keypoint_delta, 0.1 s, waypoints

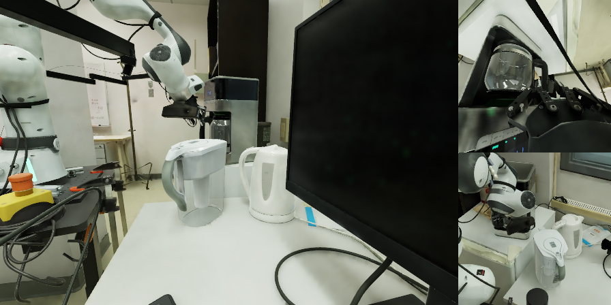R -143 42 925, 20 67 72, -96 0 26, 38. Camera 221, 0 19 98, 100 0 0

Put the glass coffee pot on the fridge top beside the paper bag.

R502511511495502501504501499
